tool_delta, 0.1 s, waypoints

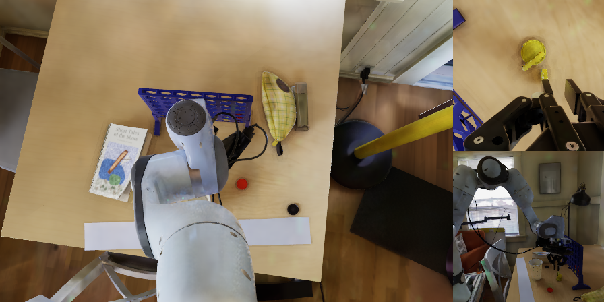R -70 910 146, 0 100 -2, -60 -1 -80, 21. Camera 968, 0 99 16, 100 0 0

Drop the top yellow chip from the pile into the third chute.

R492488509503500496501
